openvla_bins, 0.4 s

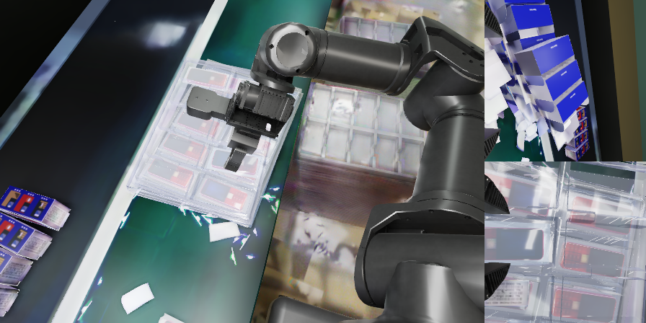R -23 -15 731, -26 38 89, 20 -88 44, 55. L -203 546 166, -69 -14 71, 54 -76 37, 94. Camera 766, 0 -45 -89

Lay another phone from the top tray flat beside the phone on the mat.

128 127 129 128 128 129 154 128 128 128 128 128 128 255
